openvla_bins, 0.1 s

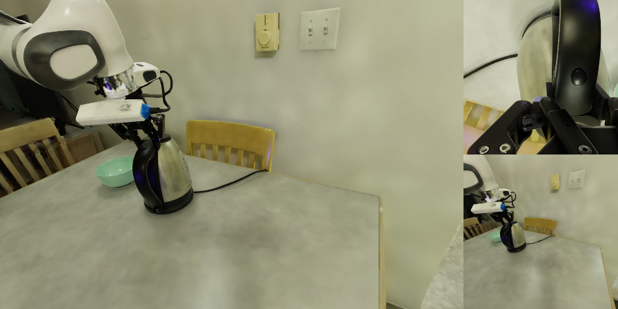R -225 -24 619, 9 71 69, -99 4 9, 44. Camera 460, -8 -89 -45

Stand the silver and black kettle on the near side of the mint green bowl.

128 128 128 128 128 128 11
